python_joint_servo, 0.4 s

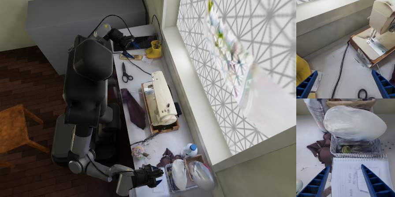R joints 12 -34 -35 -106 116 -67 54, 342 -461 153, 66 14 -74, 19 -98 -1, 61. L joints 30 25 53 -124 -87 -79 -39, 244 404 260, 74 -34 -59, -41 -91 1, 101. Camera 274 -573 1381, 3 46 -89, 100 -7 0
right.servo_j([0.213, -0.588, -0.612, -1.842, 2.027, -1.161, 0.946])
right.gripper.move(0.061)
left.servo_j([0.516, 0.438, 0.933, -2.156, -1.510, -1.383, -0.676])
left.gripper.move(0.101)

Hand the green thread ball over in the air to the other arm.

right.servo_j([0.063, -0.662, -0.494, -1.717, 2.186, -1.208, 1.077])
right.gripper.move(0.052)
